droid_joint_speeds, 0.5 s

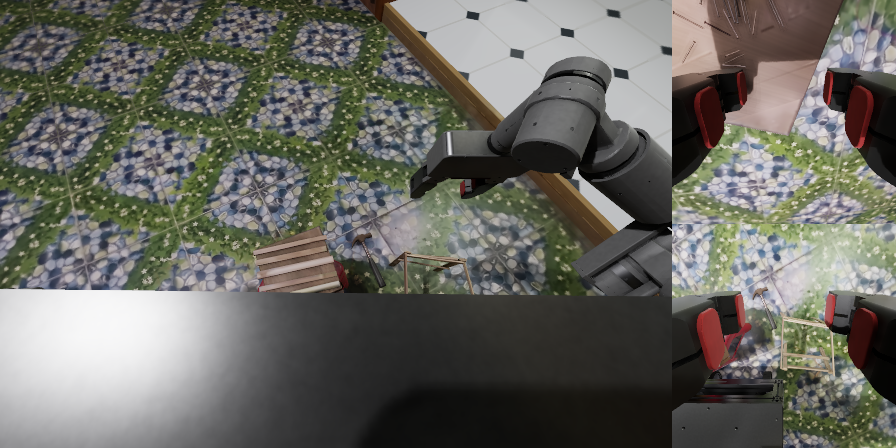R joints 146 -82 32 96 40 -109 -116, 560 -263 302, 28 0 -96, 0 -100 0, 106. L joints -70 -61 94 -68 -32 57 71, 187 681 -89, -14 2 -99, -91 -41 12, 106. Torso joints 435. Base. Camera 137 -2 984, 43 0 -90, 1 -100 1

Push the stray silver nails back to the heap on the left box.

[0.00, 0.00, 0.00, 0.00, 0.00, 0.00, 0.00, 0.00, -0.01, -0.01, 0.01, -0.02, 0.02, 0.02, -0.03, 0.01, 0.000, 0.000, 0.000, 0.000]
